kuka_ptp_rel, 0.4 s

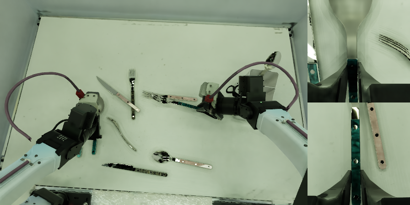R joints 6 103 56 -19 -51 -60, 348 -155 56, 17 80 -58, 98 -21 0, 12. L joints -22 81 32 -13 -12 -20, 264 221 17, 50 0 -86, 1 -100 1, 12. Camera 157 -4 749, 28 2 -96, 6 -100 -1

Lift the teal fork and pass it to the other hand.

R: PTP_REL {A1 0.00, A2 0.02, A3 -0.07, A4 0.07, A5 0.00, A6 -0.02}
R: GRIP(0.0)
L: PTP_REL {A1 -0.19, A2 -0.10, A3 0.02, A4 -0.16, A5 -0.09, A6 -0.17}
L: GRIP(0.0)
